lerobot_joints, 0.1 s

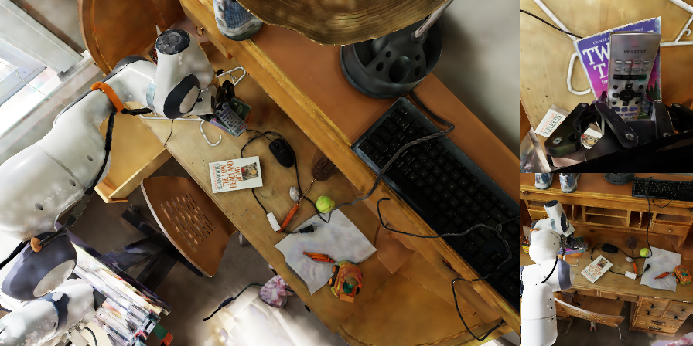R joints 2 58 -2 -61 -10 120 106, 778 -30 260, 0 -17 -98, 98 -17 3, 51. Camera 627 -287 1091, 7 5 -100, 58 -81 0
{"j1.pos": 2.1, "j2.pos": 58.2, "j3.pos": -2.2, "j4.pos": -61.0, "j5.pos": -10.0, "j6.pos": 120.0, "j7.pos": 106.0, "grip.pos": 60}

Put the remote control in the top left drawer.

{"j1.pos": 2.1, "j2.pos": 58.1, "j3.pos": -2.2, "j4.pos": -60.8, "j5.pos": -10.0, "j6.pos": 119.7, "j7.pos": 105.9, "grip.pos": 13}
